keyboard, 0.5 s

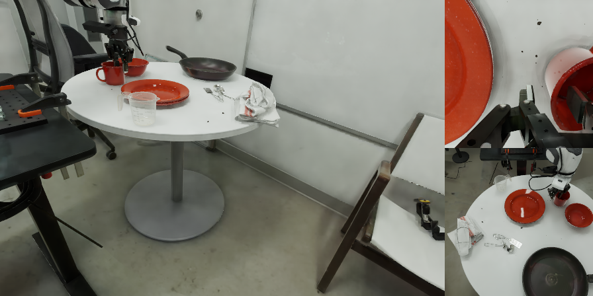R -394 282 1003, 0 100 0, -90 0 43, 41. Camera 353, 6 53 85, 99 -11 0

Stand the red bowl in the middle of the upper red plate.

> d7 r44 w13 i1 j2 x1
